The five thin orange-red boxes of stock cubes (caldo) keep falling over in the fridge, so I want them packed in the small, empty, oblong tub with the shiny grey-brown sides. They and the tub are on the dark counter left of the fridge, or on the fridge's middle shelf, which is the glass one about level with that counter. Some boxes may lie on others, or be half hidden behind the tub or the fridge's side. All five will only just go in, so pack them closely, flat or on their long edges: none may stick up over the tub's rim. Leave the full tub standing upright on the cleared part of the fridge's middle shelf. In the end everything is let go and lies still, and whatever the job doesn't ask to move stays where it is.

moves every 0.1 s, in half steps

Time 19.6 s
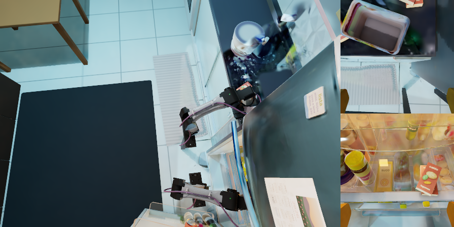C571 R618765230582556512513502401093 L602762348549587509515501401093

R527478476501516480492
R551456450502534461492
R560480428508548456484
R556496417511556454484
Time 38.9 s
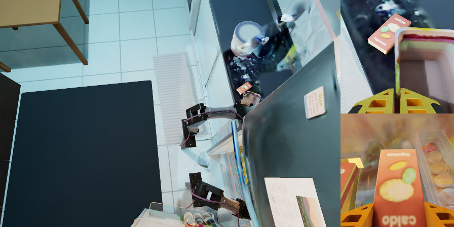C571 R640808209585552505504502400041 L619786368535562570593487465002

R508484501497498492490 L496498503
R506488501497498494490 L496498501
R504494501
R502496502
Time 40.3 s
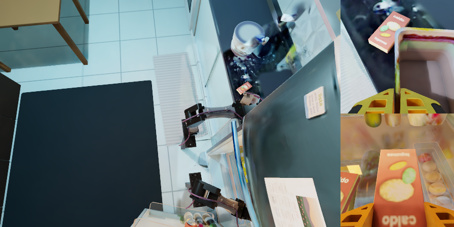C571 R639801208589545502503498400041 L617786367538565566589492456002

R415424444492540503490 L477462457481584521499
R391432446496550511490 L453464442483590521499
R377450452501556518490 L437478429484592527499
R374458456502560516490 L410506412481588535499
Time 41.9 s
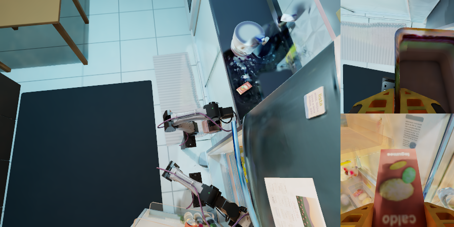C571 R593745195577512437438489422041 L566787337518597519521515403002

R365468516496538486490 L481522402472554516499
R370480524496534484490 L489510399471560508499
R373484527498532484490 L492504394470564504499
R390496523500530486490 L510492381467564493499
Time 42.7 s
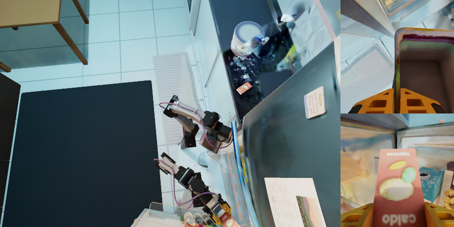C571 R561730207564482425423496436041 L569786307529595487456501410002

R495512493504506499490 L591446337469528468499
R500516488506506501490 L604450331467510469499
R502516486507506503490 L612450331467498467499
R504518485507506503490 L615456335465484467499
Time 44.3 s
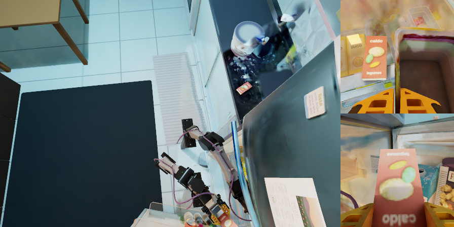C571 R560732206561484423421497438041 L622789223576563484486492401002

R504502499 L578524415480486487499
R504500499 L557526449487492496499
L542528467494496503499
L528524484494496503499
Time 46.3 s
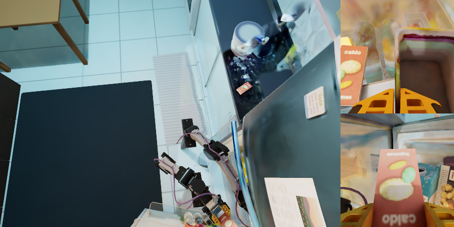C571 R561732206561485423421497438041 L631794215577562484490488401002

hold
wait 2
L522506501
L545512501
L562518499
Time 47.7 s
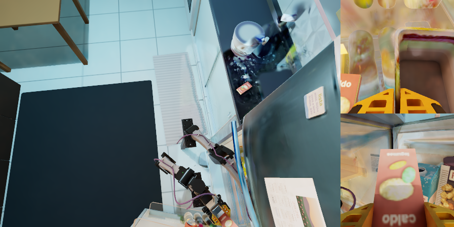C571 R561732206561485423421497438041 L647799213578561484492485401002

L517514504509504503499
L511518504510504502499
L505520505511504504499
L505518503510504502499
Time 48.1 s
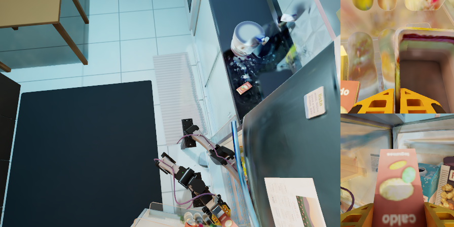C571 R561732206561485423421497438041 L649800213578560484492485401002

L503514504509504503499
L503510506509504503499
L503510506509504503499
L501510504509504503499
L501510504509504503525
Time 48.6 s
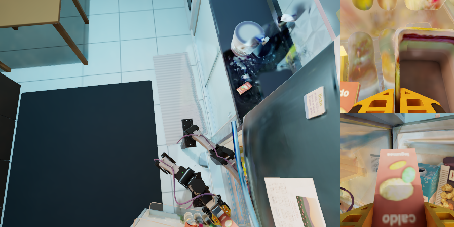C571 R561732206561484423421497438041 L649800214578560484492486401005

L501510504509504503525
L499510504509504503517
L497512505507502505500
L497514505507502505500
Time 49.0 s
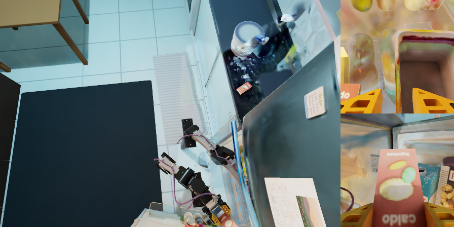C571 R561732206561484423421497438041 L649800214578561485490487401026

L496510503
L498508502
hold
hold
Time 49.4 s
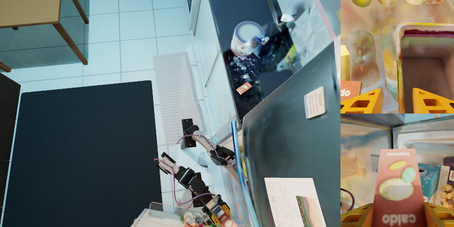C571 R561732206562484423422497438041 L649802214577563485490490401026

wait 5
L500492498498500498500
L498484498
L493478497
L488472498495502497500
L478474499
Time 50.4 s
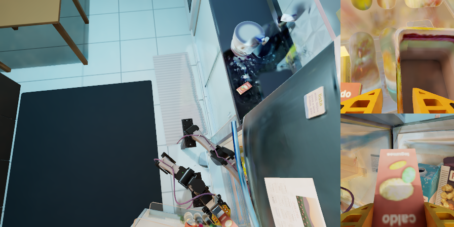C571 R561732206562484423422497438041 L649801214577563486490490401026

L470476503500504500500
L464456499
L455442497495506497500
L443438496495508497500
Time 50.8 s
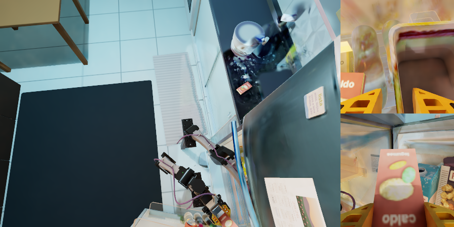C571 R561732206562484423422497438041 L646804215575565487489493401026

L437440497498510498500
L435440500498510498500
L440440503495508497500
L446444506495506497500
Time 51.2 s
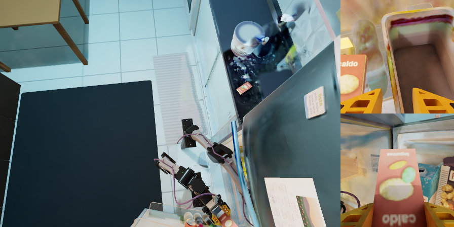C571 R561732206562484423422497438041 L638801216573567486485495401026

L454446505495506497500
L460446504493506495500
L462452506495504497500
L464452505493504495500
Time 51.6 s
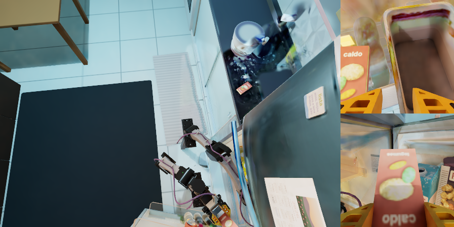C571 R561732206562484423422497438041 L634800217572568485484496401026

L466450503493504495500
L464452505493504495500
L466448503493504495500
L472452502493504495500
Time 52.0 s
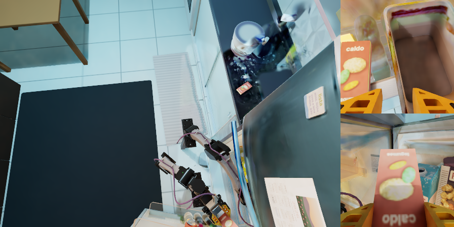C571 R561732206562484423422497438041 L631799217572568485482497402026

L478452499491502495500
L480458501493502495500
L482460503493502495500
L482460503493502495500
L482458503493502495500
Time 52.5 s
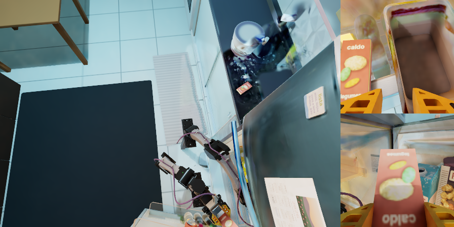C571 R561732206562484423422497438041 L630798218571568484482497402026

L486456498491502495500
L491466497493500495500
L498486498
L502504500
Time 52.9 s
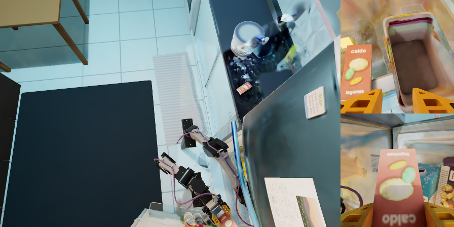C571 R561732206562484423422497438041 L628792217573566481480494402026

L504510501
L504510499
L504508499
L504506499
L504506499
L504506499
L504506499
L504508501
L504506501
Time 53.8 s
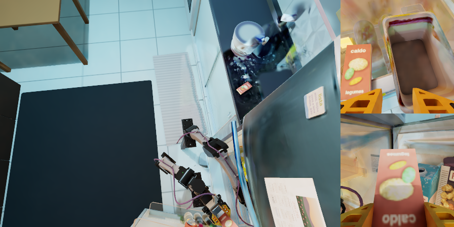C571 R561732206562484423422497438041 L628792217573566481480494402026

L502506500
L502506502
L502508500
L502508500
L502508500
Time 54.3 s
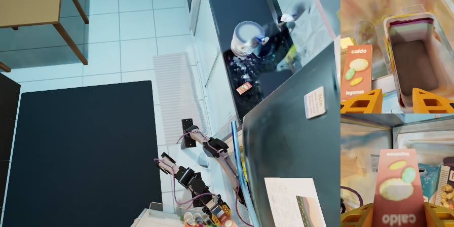C571 R561732206562484423422497438041 L629792218573566482481494402026

L502506500
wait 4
L498486500498502498500
L496474499495502497500
L490464498493502497500
L481454495491504495500
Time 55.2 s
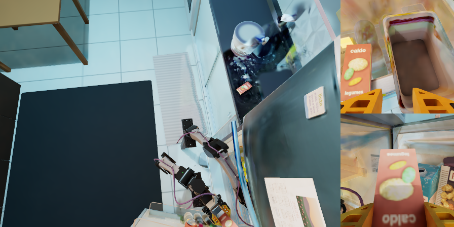C571 R561732206562484423422497438041 L629793217573566482481494402026

L466452487494500489516
L451450481497496482516
L443458470501492478509
L447470468502488475500
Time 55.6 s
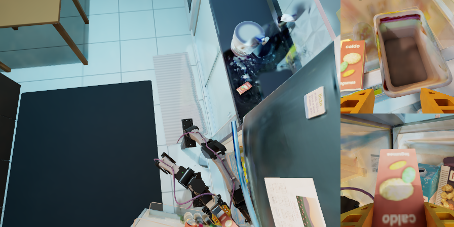C571 R561732206562484423422497438041 L622791213577561483481496402041

L463496469502484473500
L477524469504482473500
L492548475505482479500
L499556478504486483500
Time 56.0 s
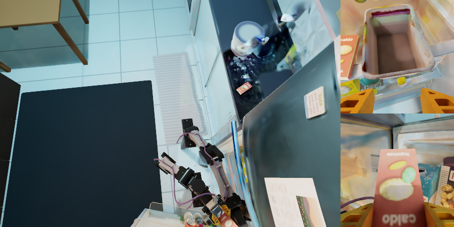C571 R561732206562484423422497438041 L617796207584553489486501401041

L512544486500490488500
L521530491497494490500
L528518496497496494500
L533518501
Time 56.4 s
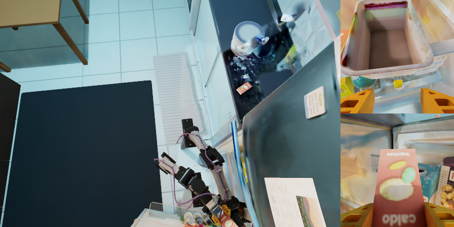C571 R561732206562484423422497438041 L619803204586550491489500401041

L537516503
L543508506
L547496501
L544488495
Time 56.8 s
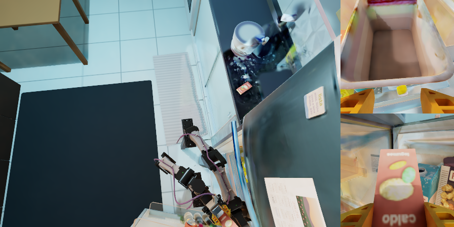C571 R561732206562484423422497438041 L625806205587549494492501400042

L541488490
L537492488502506502500
L533498489502508502500
L527502492505508503500
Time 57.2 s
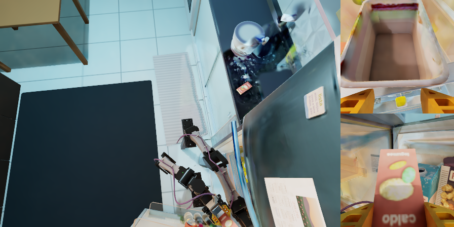C571 R561732206562484423422497438041 L630805205588547494493500400042

L519502493505508503500
L515500490503508504500
L509498491503508504500
L507498491503508504500
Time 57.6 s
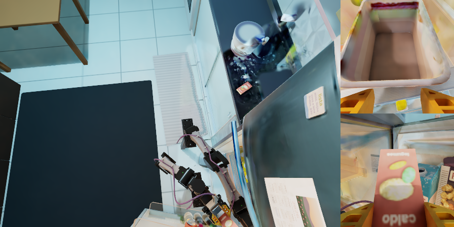C571 R561732206562484423422497438041 L632805204588547494493500400042

L505498493503508506500
L503500493503508506500
L503500495503508506500
L502502498505508505500
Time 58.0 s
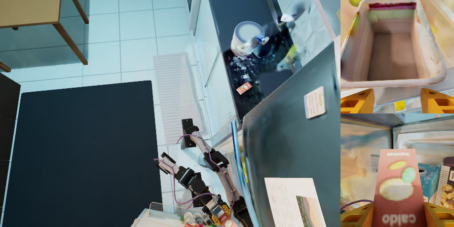C571 R561732206562484423422497438041 L633805204588548493492500400042

L502502498505506503500
L500500500503504504500
hold
hold
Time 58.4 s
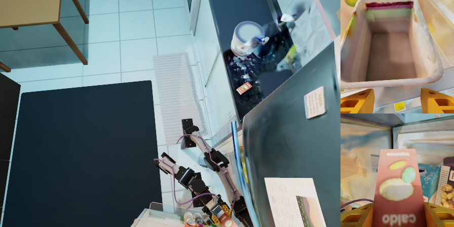C571 R561732206562484423422497438041 L633805203587549491490500401042

L498502502
hold
hold
hold
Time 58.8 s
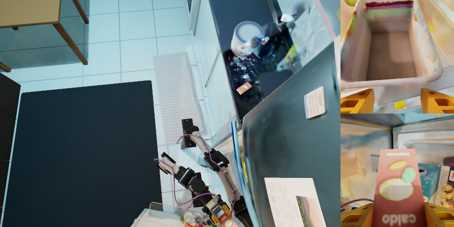C571 R561732206562484423422497438041 L633804203586549491490501401042

hold
hold
hold
L478500499501508506500
L455500497500518514500
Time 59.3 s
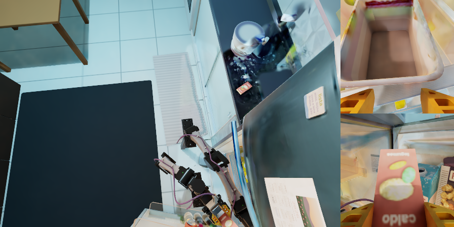C571 R561732206562484423422497438041 L632806204585551491489502401042

L427478527503528522500
L412432558504532526500
R518464499484494490490 L400384590502536528500
R536428499471488480490 L399368608501536530500
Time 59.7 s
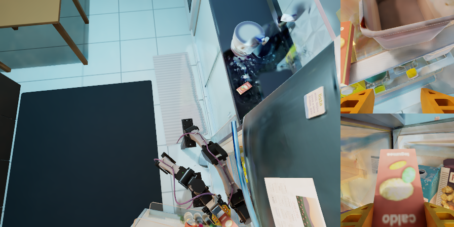C571 R561730206562481424422497438041 L620804215575565485475507404042

R578444480469482484490 L391402636510536539536
R616472462475478494490 L385448651521538545536
R639510455480476503490 L386480659523538547519
R641526456483476505490 L382488657523538545500
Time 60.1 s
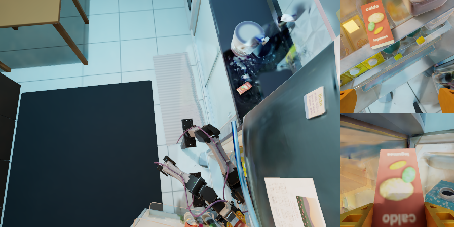C571 R579731198568476431428493431041 L606792237558579480459507409077

R632534474478474501490 L377484652516540542500
R622534492475470498490 L376480646512540541500
R611540512469466495490 L377480648512540539500
R603542525467462493490 L379484650514538536500
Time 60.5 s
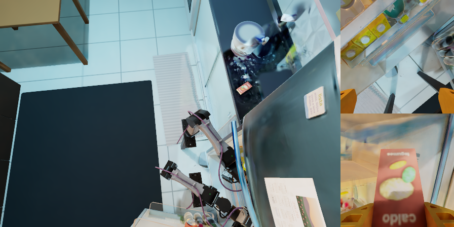C571 R601745194579478443440484422041 L592787260540589477444503417077

R594566548467452497490 L381484651513536532500
R587586570468442503490 L385484651512534528500
R562590578478438513490 L389480646509538521500
R542586579485438524490 L388480640506542515500
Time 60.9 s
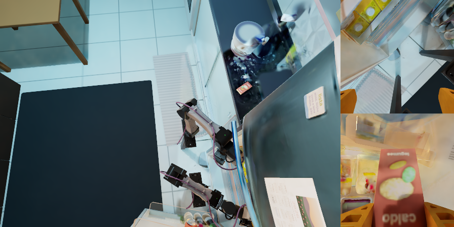C571 R614763199592483464460475412041 L581782280530593477436501423077

R511502583482442513490 L395488625503548510500
R486440583478446503490 L403496610503554506500
R470398598475448498490 L421510581501560504500
R460372613475446494490 L438518556499566504500
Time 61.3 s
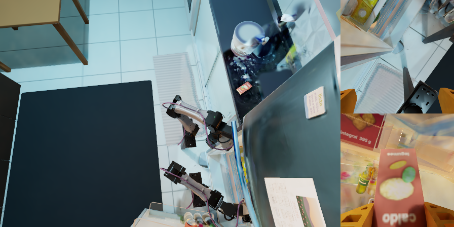C571 R615756212598482494488464407041 L570778302526593474423503436077

R467410630478440501490 L454522529492572501500
R478460637486434514490 L466520513485576496500
R491514643492430526490 L478516499480576489500
R499546638497430533490 L487510492475576484500
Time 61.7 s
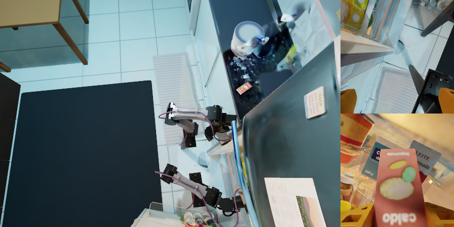C571 R610744234594481529518454413041 L570780309521592466410505457077

R498568632497432537490 L495506491472572476500
R496578624496434539490 L503504491469566470500
R488590619494438541490 L509504495469554468500
R475594617494438539490 L512500496469546468500
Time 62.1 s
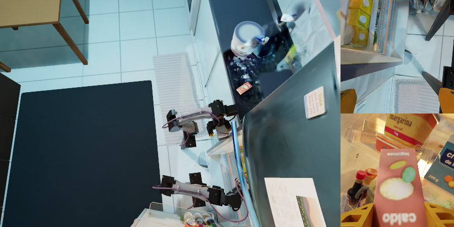C571 R610755255579496562555459427041 L575781313524585454404515478077

R456604612492440542490 L509498495471536472500
R445618603492442544490 L505498493474528476500
R425638590491444546490 L505502495483518478500
R409648579489446548490 L510504500491510481500
